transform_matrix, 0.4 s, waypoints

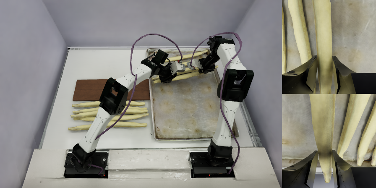R 503 -351 74, 9 21 -97, 94 29 16, 27. L 453 -140 66, 18 -74 -65, -98 -14 -12, 28. Camera -109 45 859, 50 -1 -87, -1 -100 1
right matrix: -0.319 0.943 0.095 0.503 0.932 0.294 0.213 -0.351 0.173 0.156 -0.972 0.074; gripper: 0.027
left matrix: 0.002 -0.983 0.182 0.453 -0.658 -0.138 -0.740 -0.140 0.753 -0.118 -0.647 0.066; gripper: 0.028

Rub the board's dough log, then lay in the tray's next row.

right matrix: -0.302 0.950 0.077 0.500 0.935 0.280 0.219 -0.352 0.186 0.139 -0.973 0.077; gripper: 0.021
left matrix: -0.015 -0.981 0.191 0.456 -0.658 -0.134 -0.741 -0.137 0.753 -0.137 -0.644 0.075; gripper: 0.021
